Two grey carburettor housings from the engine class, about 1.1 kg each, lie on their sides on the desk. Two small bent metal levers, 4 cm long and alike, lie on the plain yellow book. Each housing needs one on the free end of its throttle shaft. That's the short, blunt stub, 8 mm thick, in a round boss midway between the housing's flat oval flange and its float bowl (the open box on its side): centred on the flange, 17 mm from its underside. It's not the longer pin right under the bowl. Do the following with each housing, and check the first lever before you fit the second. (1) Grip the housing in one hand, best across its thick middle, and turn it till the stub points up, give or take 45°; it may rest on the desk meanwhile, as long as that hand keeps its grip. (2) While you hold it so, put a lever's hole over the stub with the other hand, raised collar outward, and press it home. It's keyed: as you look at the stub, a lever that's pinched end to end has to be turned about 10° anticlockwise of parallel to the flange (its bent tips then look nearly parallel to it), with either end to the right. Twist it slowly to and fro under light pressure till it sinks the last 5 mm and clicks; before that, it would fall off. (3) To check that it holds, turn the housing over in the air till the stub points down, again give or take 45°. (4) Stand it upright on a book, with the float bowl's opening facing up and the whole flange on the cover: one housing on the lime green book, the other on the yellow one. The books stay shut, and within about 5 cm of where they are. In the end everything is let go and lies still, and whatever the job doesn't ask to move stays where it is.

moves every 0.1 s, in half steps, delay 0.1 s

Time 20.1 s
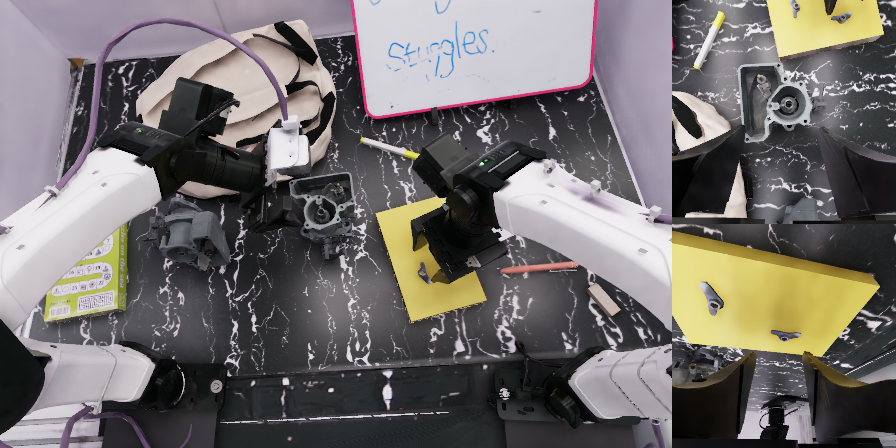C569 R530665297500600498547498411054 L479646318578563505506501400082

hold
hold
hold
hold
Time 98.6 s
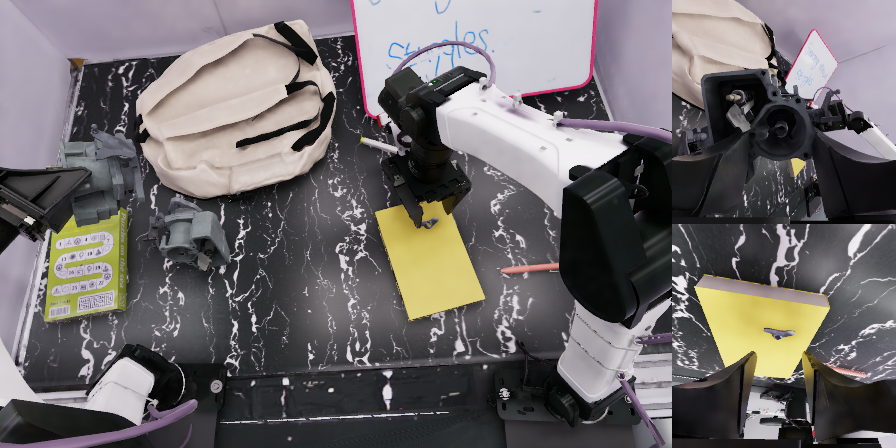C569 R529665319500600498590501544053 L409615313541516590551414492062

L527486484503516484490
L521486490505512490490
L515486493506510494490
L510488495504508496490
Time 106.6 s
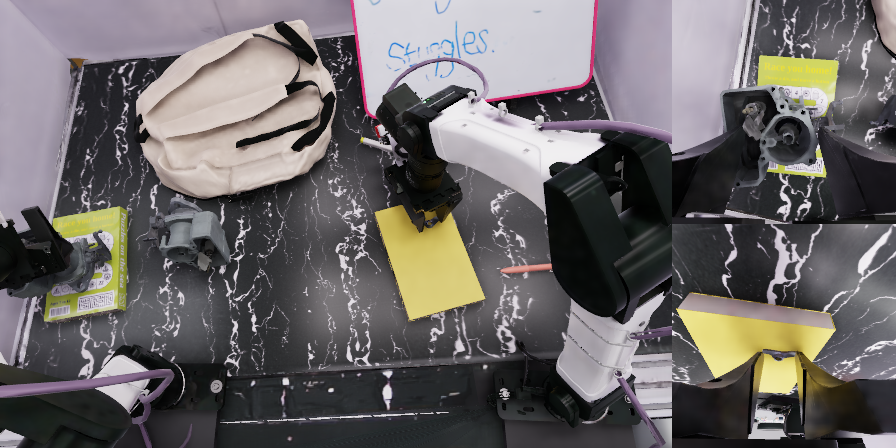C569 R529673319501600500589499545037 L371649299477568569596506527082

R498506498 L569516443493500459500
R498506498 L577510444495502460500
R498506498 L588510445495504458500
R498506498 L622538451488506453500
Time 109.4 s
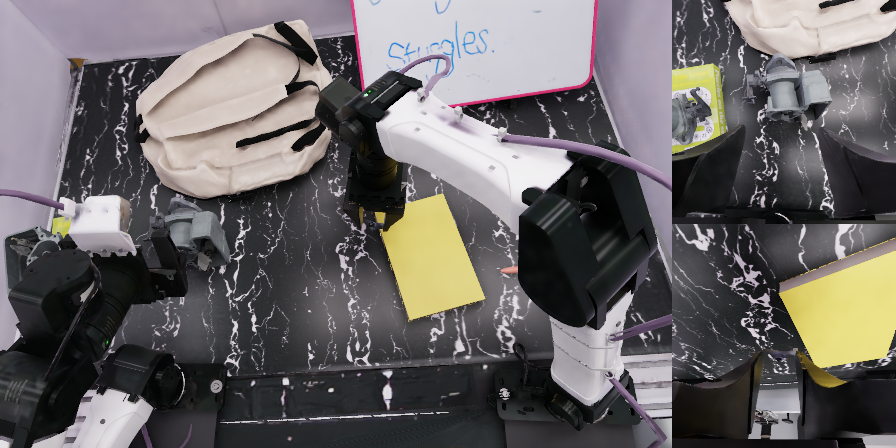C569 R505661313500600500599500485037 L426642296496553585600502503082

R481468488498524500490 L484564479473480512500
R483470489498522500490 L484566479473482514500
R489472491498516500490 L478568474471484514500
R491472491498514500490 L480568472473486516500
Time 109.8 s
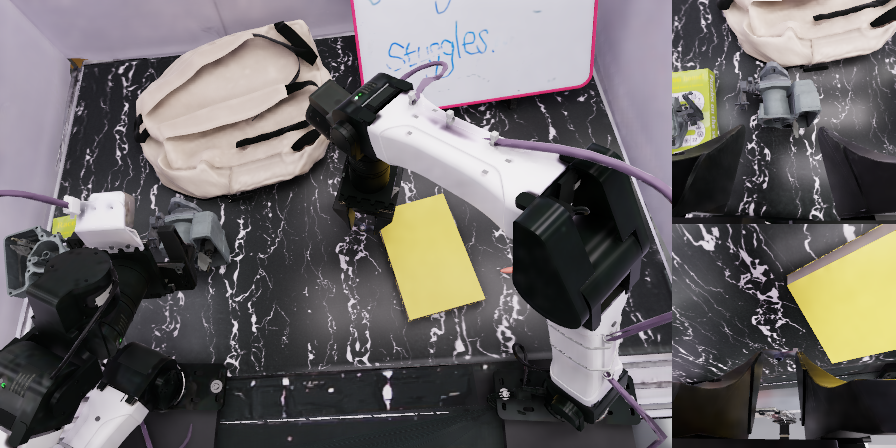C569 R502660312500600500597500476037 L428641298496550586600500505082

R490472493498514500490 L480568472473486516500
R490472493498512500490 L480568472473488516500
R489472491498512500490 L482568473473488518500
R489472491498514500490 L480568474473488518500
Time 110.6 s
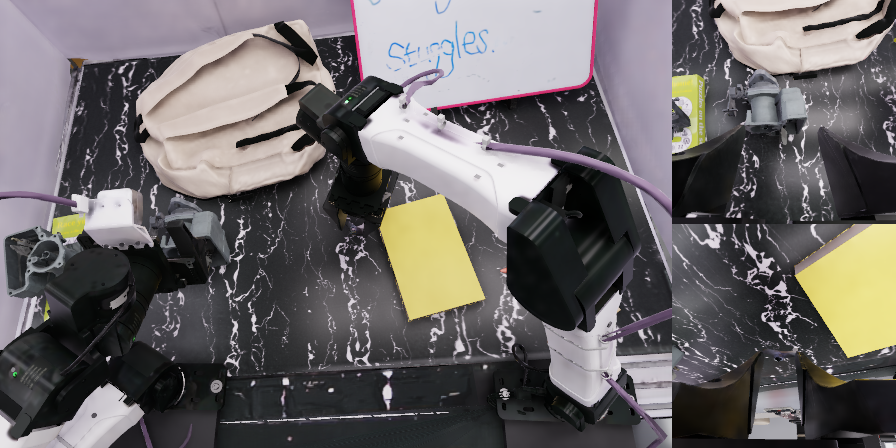C569 R499659311500600500594500467037 L432640300497547588600496506082

R502474496 L469572465468490522500
R502474496 L467572465468490522500
R502478496 L469568465468492522500
R504484494 L472552468473494518500
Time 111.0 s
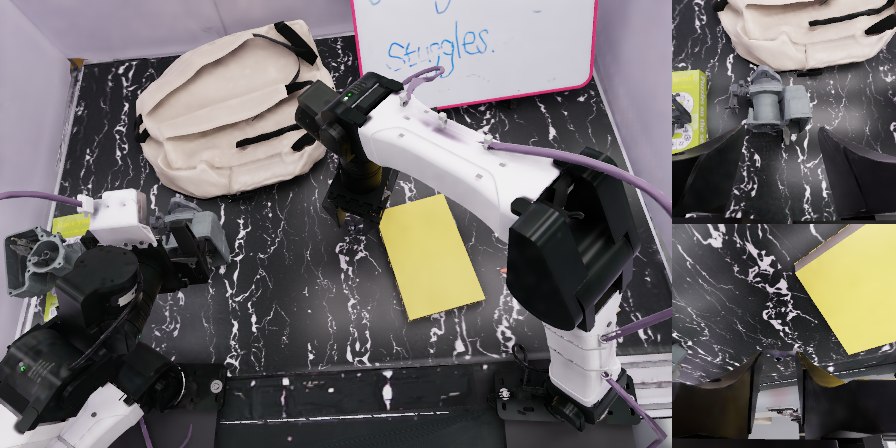C569 R498657312500600500594500466037 L430645300492551586600500509082

R504492494 L478538470479496514500
R502494496 L484528475483498511500
R500494500 L488522479487500507500
R498494502 L491516483490500505500
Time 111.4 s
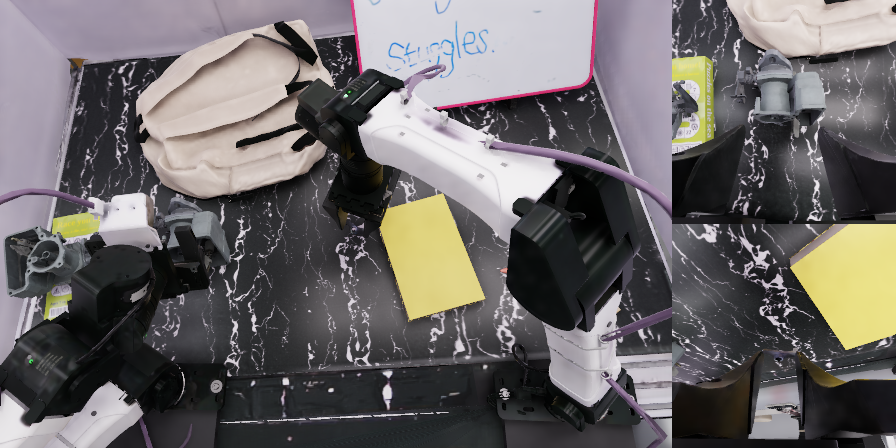C569 R499657310501600498594498466037 L428648297488556582599505511082

R498496504 L495510490494500504500
R498496504 L500504494
R498496504
R498496504
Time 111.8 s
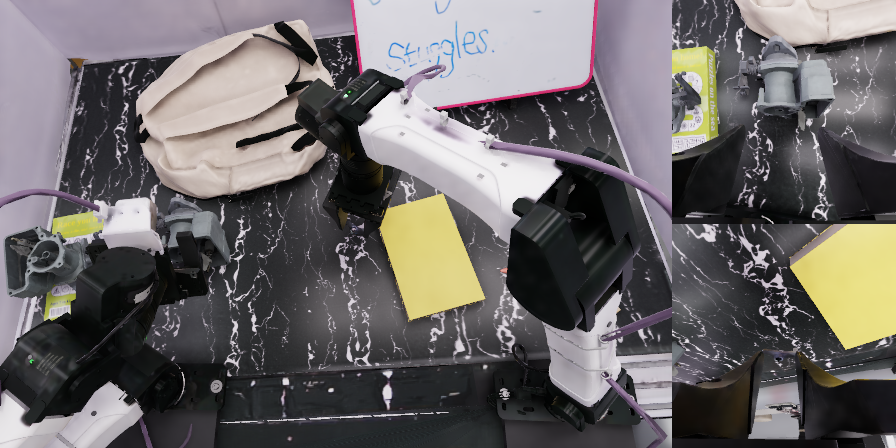C569 R499657310501600498594498466037 L427650295487559580599508511082

R498496504 L502496502
R498496504 L502496502
R498496504 L502496504
R498496502 L500496502
R500496502 L500496502
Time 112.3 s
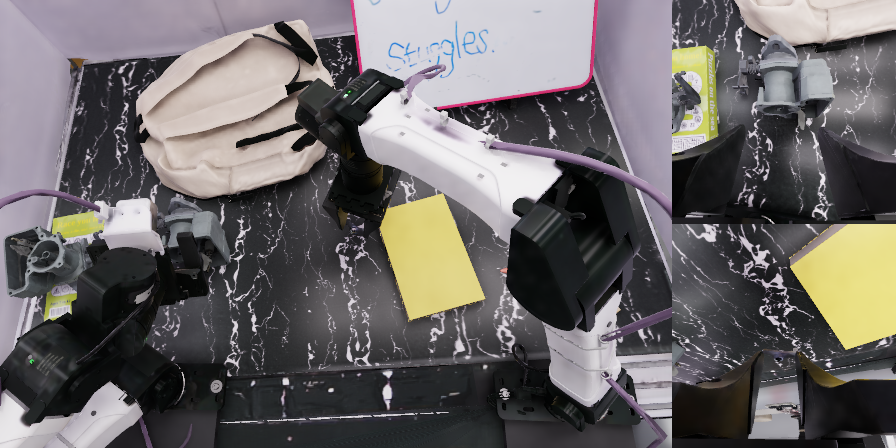C569 R499657310501600498594499466037 L427650295487558580599507511082

L502496502
L502496502
L502496502
L500496502
L500498502
L501500514508502501500
L504502524514504501500
L504510528518506501500
L500516528516504503500
L498514528516504503500
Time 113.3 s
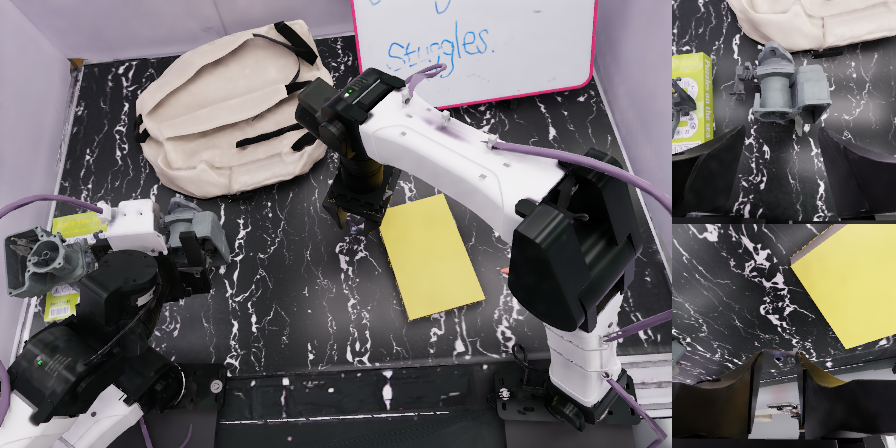C569 R499656310501600499594499466037 L428652298488553584599506511082

L500512528516504503500
L500512528516506503500
L502512528516506503500
L502510528516506501500
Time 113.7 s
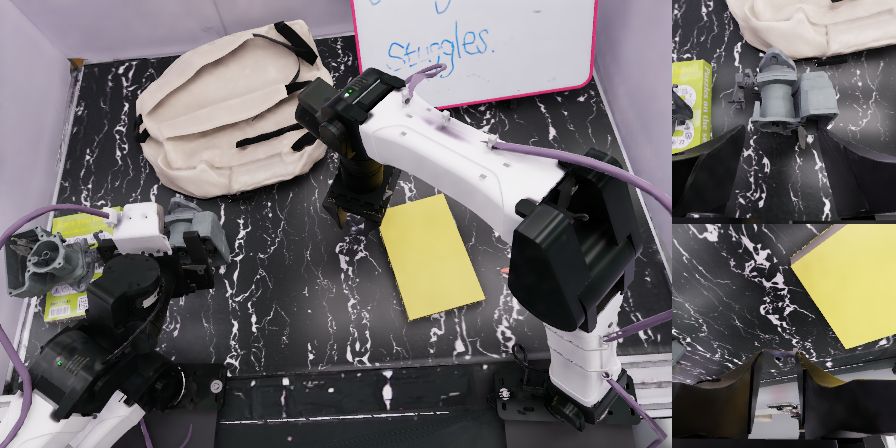C569 R499656310501600499594499466037 L426655301486548587599508512082

L504510528516508501500
L504510528516508501500
L506510529514508501500
L506508527514510501500
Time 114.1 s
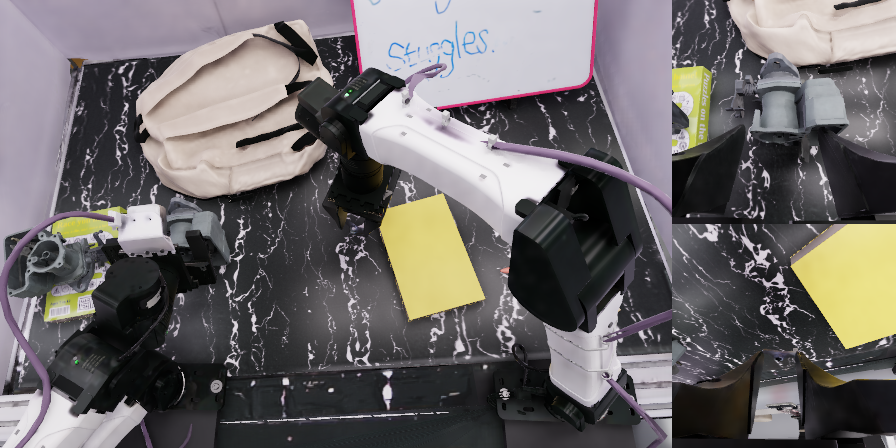C569 R499656310501600499594499466037 L426658304486543589599508512082

L506506525512510501500
L504504520510508501500
L505504516506508500500
L503506512504506500500
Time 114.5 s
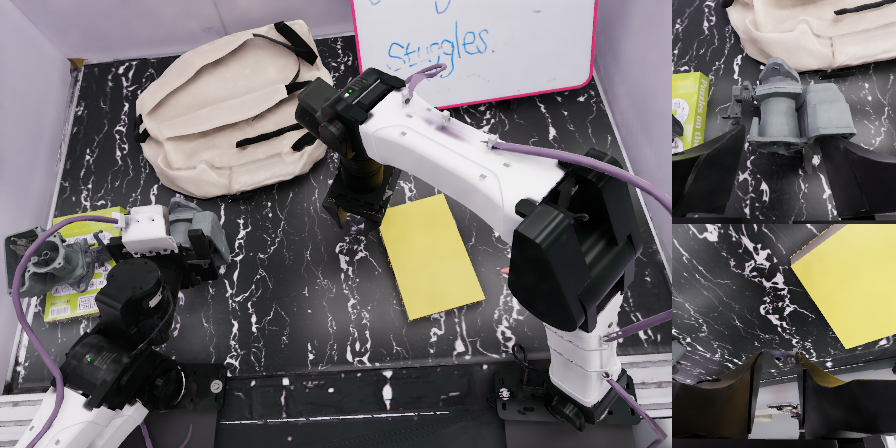C569 R499656310501600499594499466037 L425659306486540591599508511082

L499510510
L499510508
L501506508
L506502506502506502500
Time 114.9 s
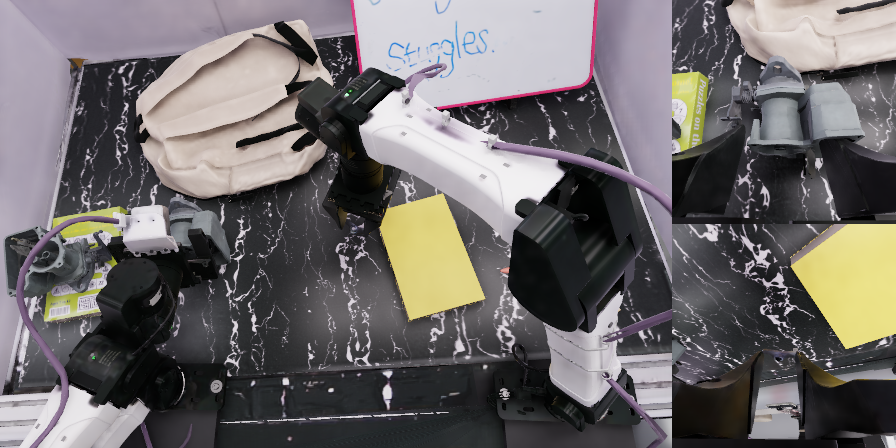C569 R499656310501600499594499466037 L424661307486539591599507512082

L506500506502506502500
L506500506
L506500504
L506500504
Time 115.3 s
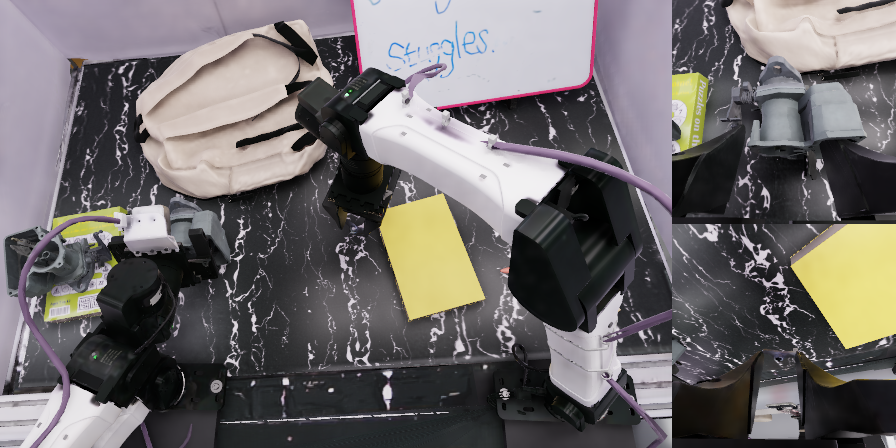C569 R499656310501600499594499466037 L425661307486539591599508511082

L504500502
hold
L500500500500500500460
L500500500500500500460
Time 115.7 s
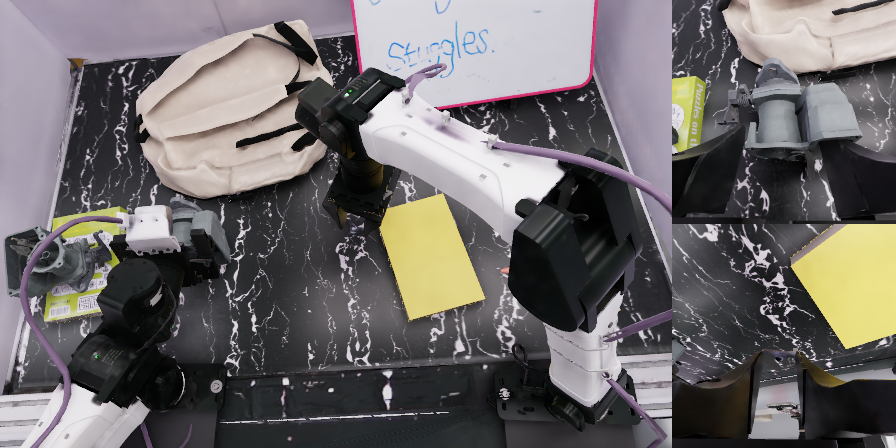C569 R499656310501600499594499466037 L425661307488538592599508509071

L498500500500498500460
L502500500500500498460
L502500500500500498460
L502500500500500498460
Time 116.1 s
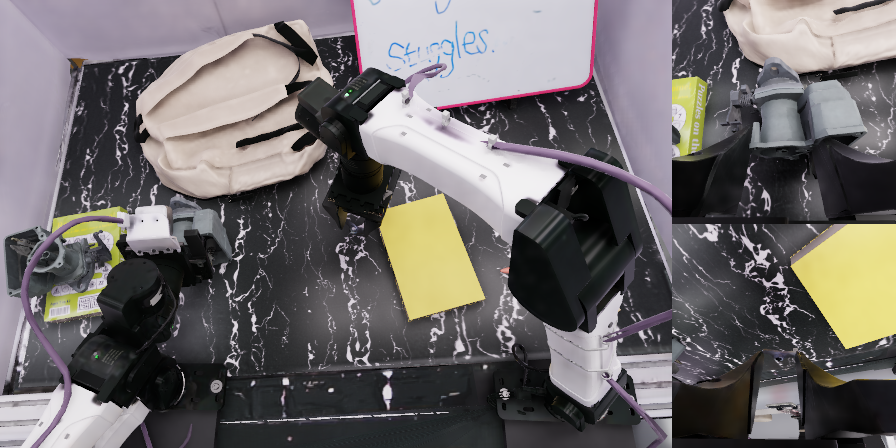C569 R499656310501600499594499466037 L425661307487538592599509510063

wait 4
L496498498482496497490
L490498495466490495490
L490494495453488490490
L491492491445486488490
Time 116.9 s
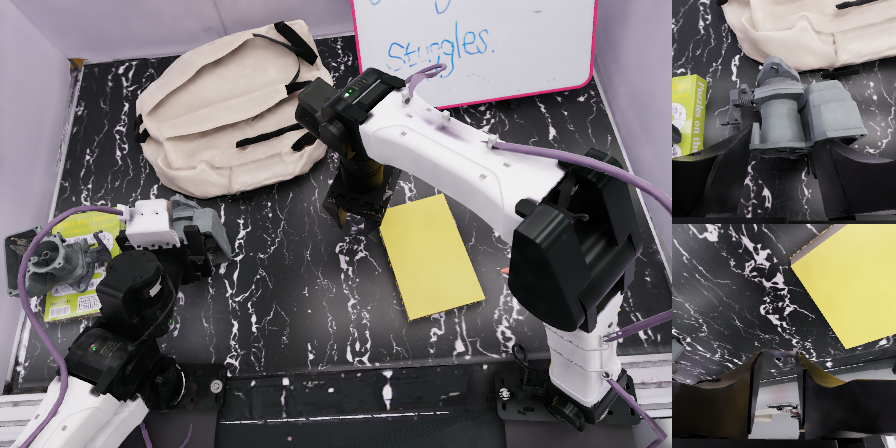C569 R499656310501600499594499466037 L424660308486548587599509511063

L491496485443486484490
L492500477439486483490
L492504471437486481490
L495506465435486481490
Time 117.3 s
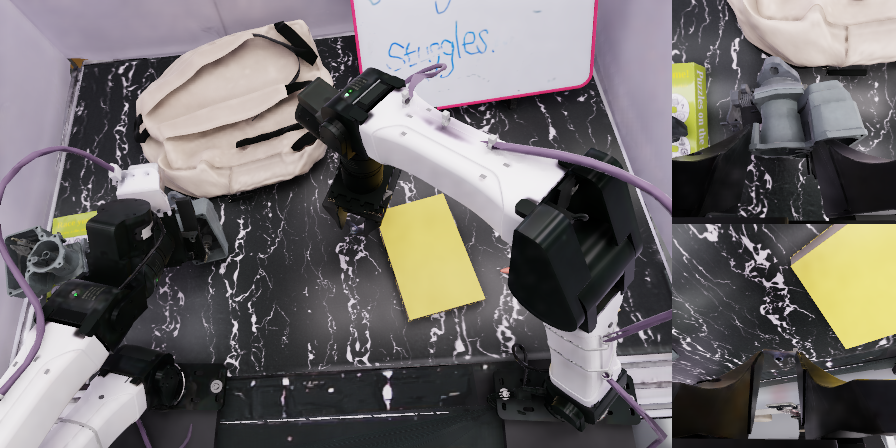C569 R499656310501600499594499466037 L423658311485569571599505516063

L495506463435486479490
L493508461434486477490
L491508457432486475490
L492510451432486475490
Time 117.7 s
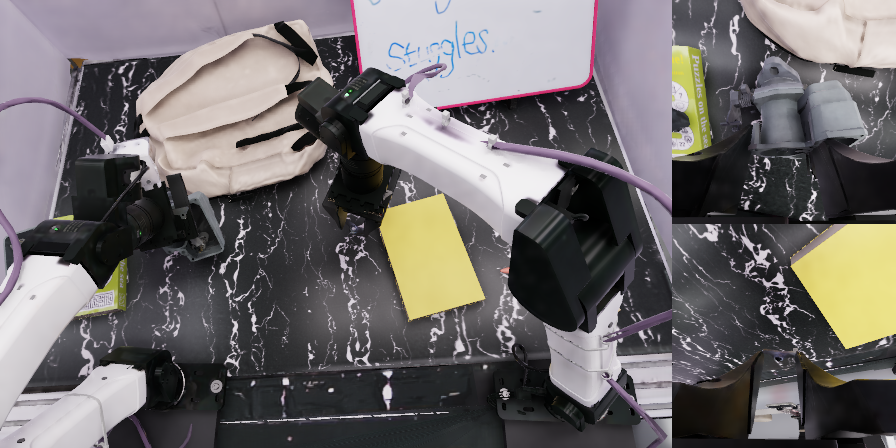C569 R499656310501600499594499466037 L421657313487585551597500524063

L496498454434488471490
L499486456436486467490
R520494498504500500490 L519460461457492465490
R540486497506498498490 L540434469481498462490
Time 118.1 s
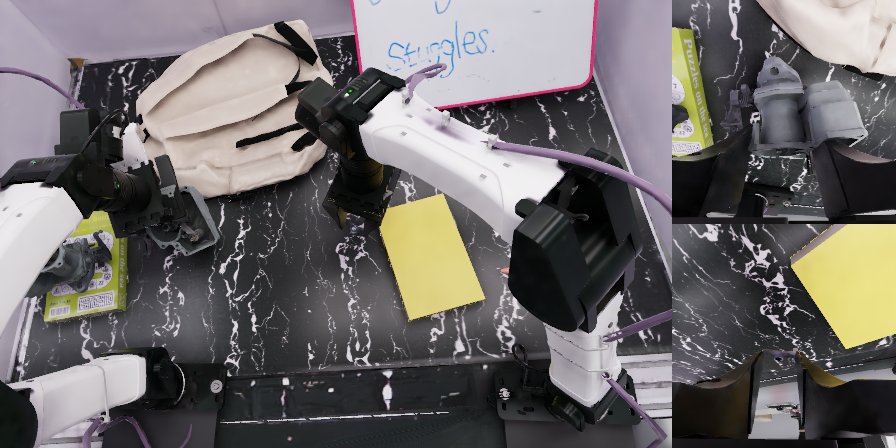C569 R499656310501600499594499466037 L418658314495596528594495533063

R552482496510498497490 L556416480503502464490
R564476501514496497490 L575396492519504459490
R574478508518496495490 L584380508533504456490
R569486511517496493490 L581380512537504459490
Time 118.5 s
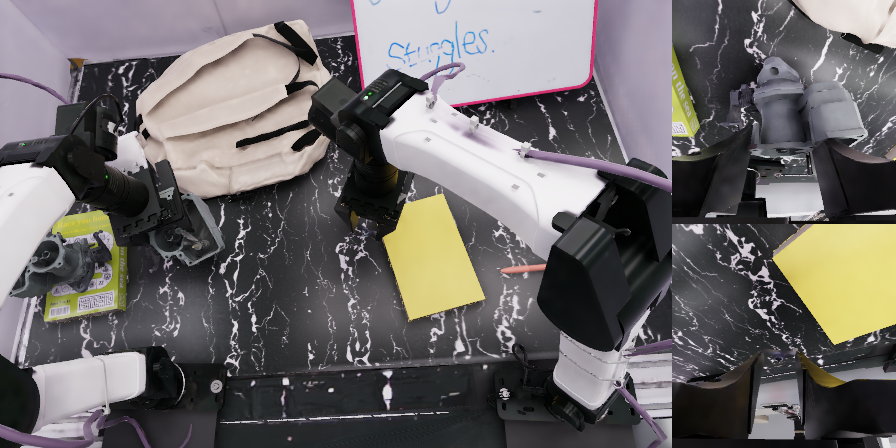C569 R507652308500600502594500467037 L424655309508597522593485535063

R571488511517496493490 L592380509540506455490
R573488512519496493490 L604382506538510451490
R566496509517496493490 L596394503534510452490
R571490511519496491490 L604390502536512447490
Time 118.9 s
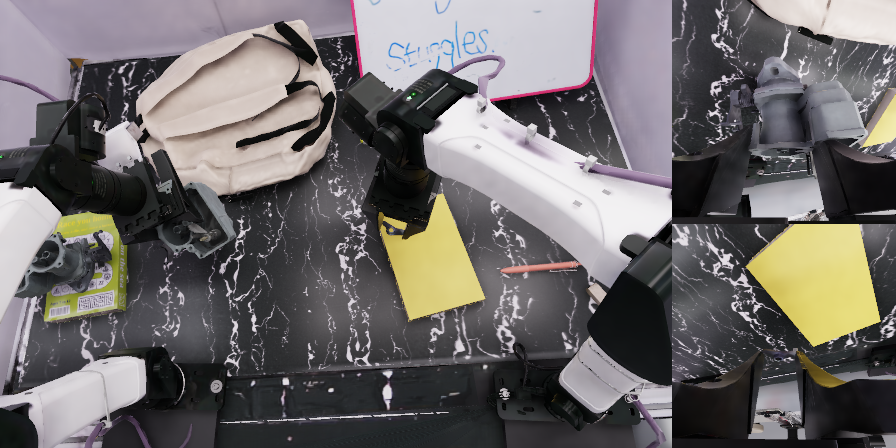C569 R517648307502600508595501468037 L432646309520592533590469532063

R573486514521494492490 L608390502538514443490
R563494511517496491490 L596400503536514449490
R573490510519496491490 L608396502539518441490
R577490510521496492490 L616392505541520435490
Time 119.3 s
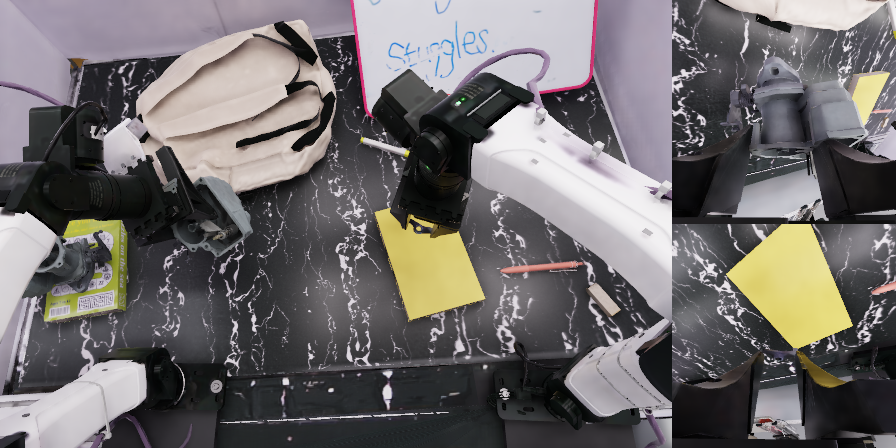C569 R525644307503599516595503469037 L441641307533586539585455528063

R566498509515496491490 L599398512540518443490
R571492511519496491490 L610386510543522435490
R573490512519494491490 L614376511548526429490
R562500509515496489490 L599382512545524437490
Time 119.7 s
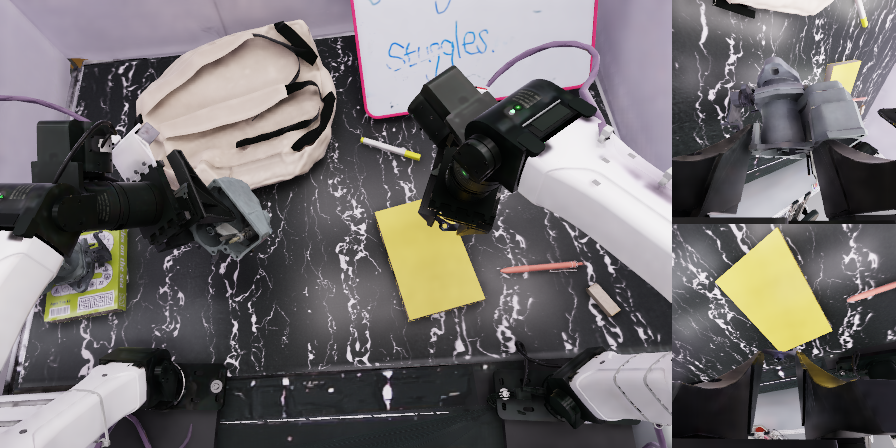C569 R535642306503597523596504471037 L449639307545578543577442525063

R569492509517496489490 L608372506547530433490
R545500513513496491490 L590374507544528443490
R564502509515496489490 L600368504549532436490
R547504512513498491490 L584372502546530443490
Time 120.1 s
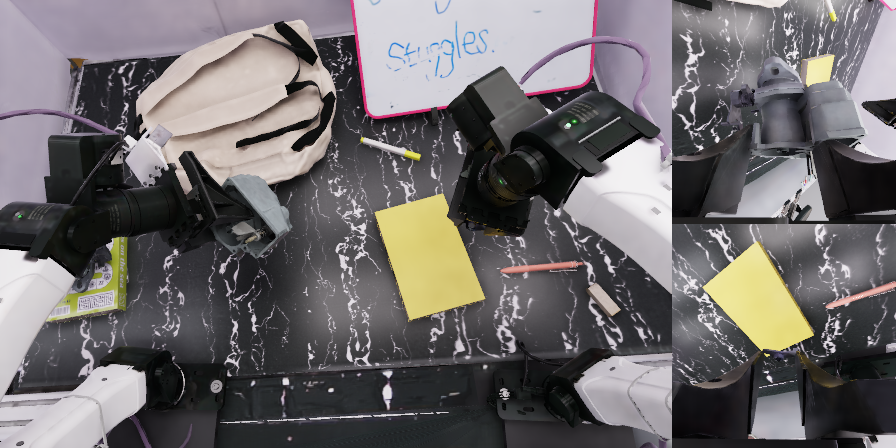C569 R543639306504595529596504472037 L457638306556569545569431520063

R564498509517498489490 L594366497551534436490
R545498511513498491490 L580366498548532444490
R535506513509498491490 L570368499546530449490
R545500511513498491490 L579358494551536442490
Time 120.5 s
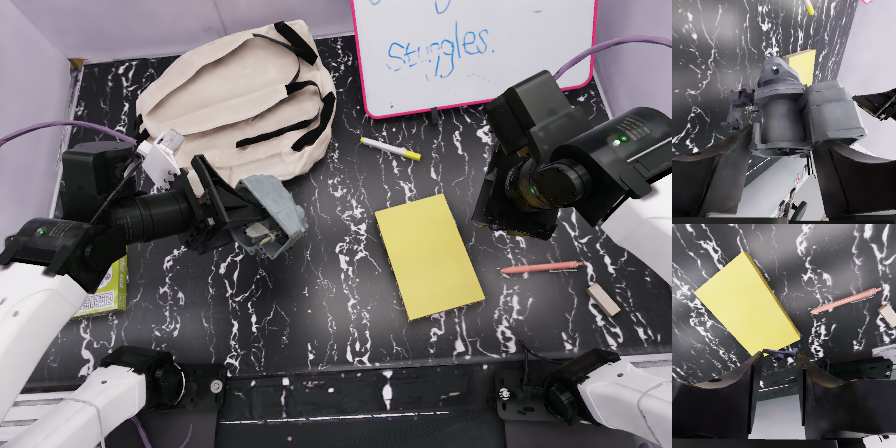C569 R549636305505593535596505473037 L463638306565561546561423515063

R539508511509498491490 L571360495550534448490
R535506513509500491490 L565364493548534452490
R517506515507498492490 L553364490545532459490
R537504513509498491490 L569364487550536448490
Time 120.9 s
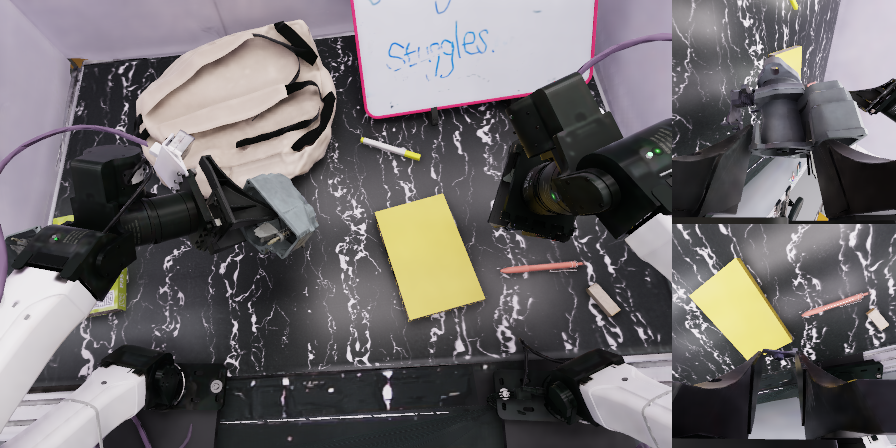C569 R553635304506592538596505474037 L467637306570554546555418512063

R535506513509500491490 L565370487550536452490
R559496511515500491490 L586372477555544440490
R545498511513498491490 L572364477552540446490
R533504513511498493490 L561358487552536450490
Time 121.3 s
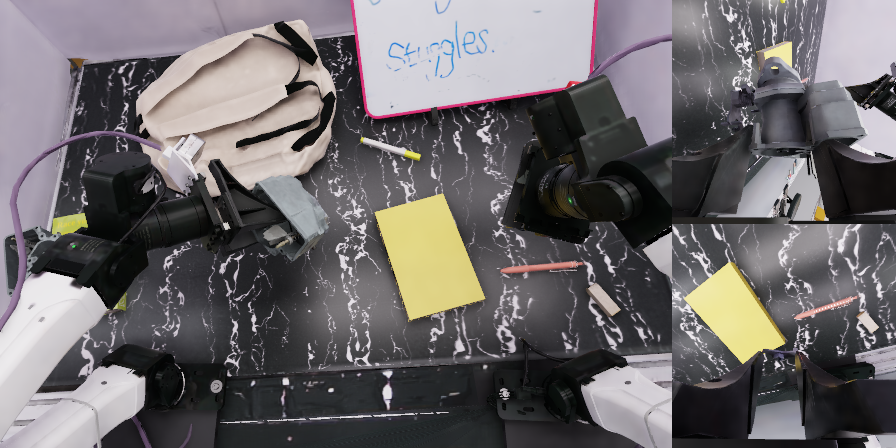C569 R559633304508590542596504473037 L472639305577545545547412507063

R515510515505498492490 L545354491549532458490
R507516519502498494490 L537356495549530464490
R529508516509500493490 L555382486548536456490
R553500512515500491490 L578406476546544445490
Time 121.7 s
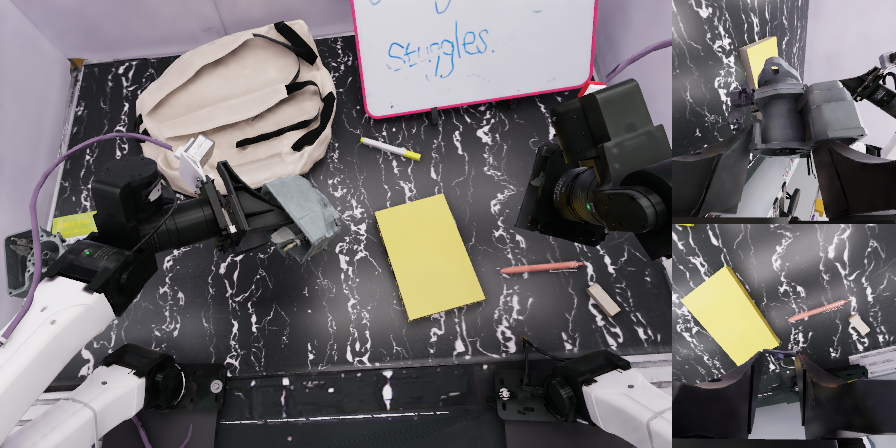C569 R560633303508590544597504475037 L475636305581539544542409503063

R558494508515500491490 L580418474546544443490
R527490510508506499490 L575446468538544451490
R489498513497508508490 L562454473536538455490
R450514518481514515490 L547448486539530461490
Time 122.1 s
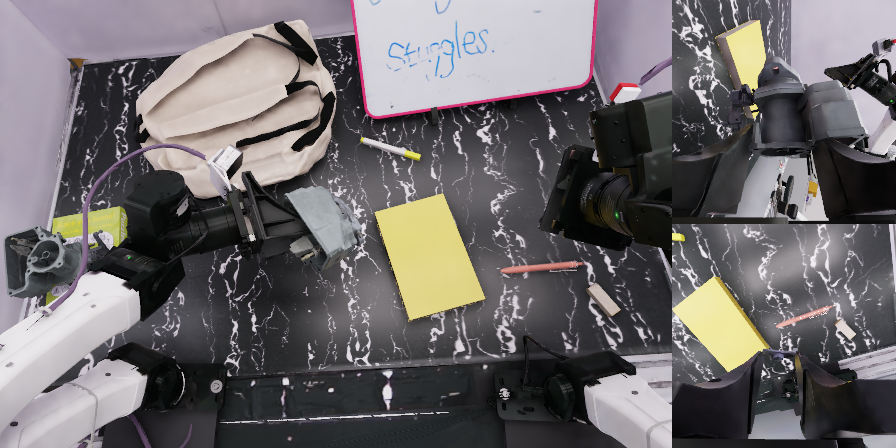C569 R567632303511587547596503472037 L484643302590529533530404502063

R424516518474520522490 L539446493541524463490
R405514515472524528490 L529438494543520467490
R397516508470528530490 L523436494542520469490
R398516502468532530490 L519436491540518473490
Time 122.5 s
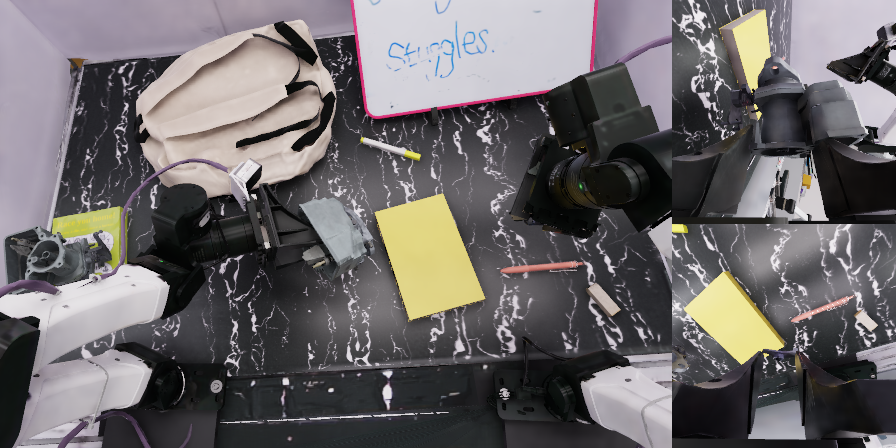C569 R557636306507594535593507464037 L486650302591525532526403503063

R396516500466532529490 L517440491538518475490
R396516498464532529490 L515460491529516482490
R396518496462532529490 L511478491521512488490
R396516496462532527490 L507494490515510491490
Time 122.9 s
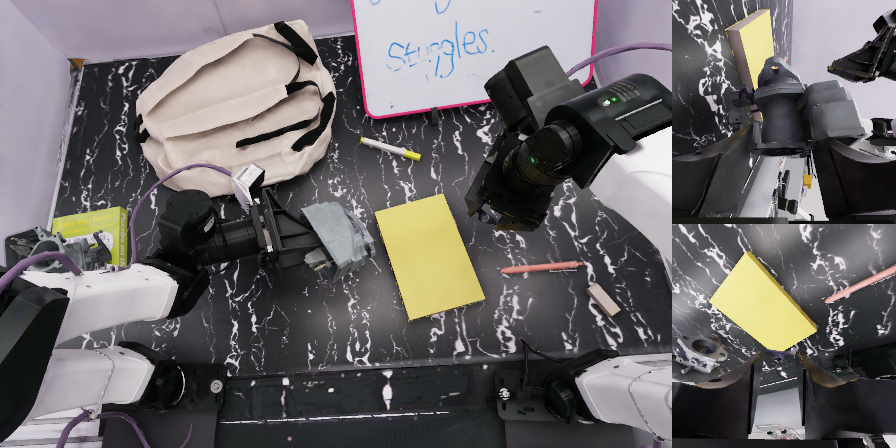C569 R542638308499598520587511452037 L486654301591526531526403505063

R394516494462532527490 L505504490512506495490
R392514492460532525490 L504508494512504497490
R392514492460532525490 L502512496512502499490
R423508490469524518490 L502512496510502501490
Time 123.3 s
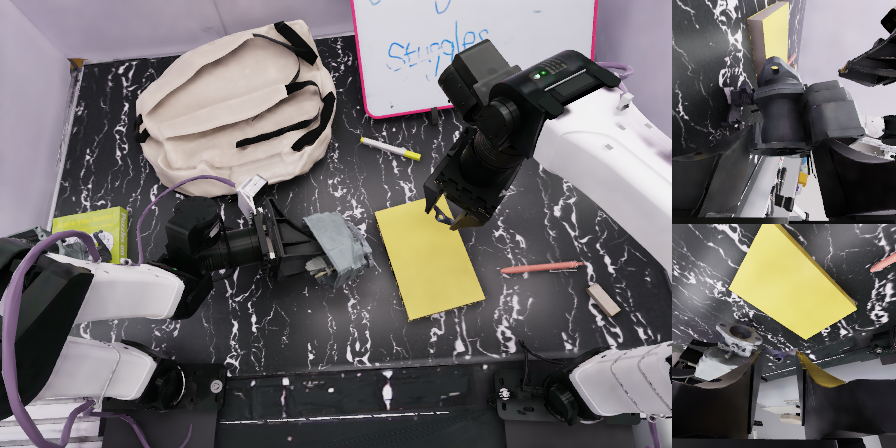C569 R528642309489599505579512440037 L486659300591528530527404508063

R429508489471524518490 L502508494508502501490
R435504489471522516490 L501506492
R432504493471520516490 L501506492
R446506492475514512490 L501506492
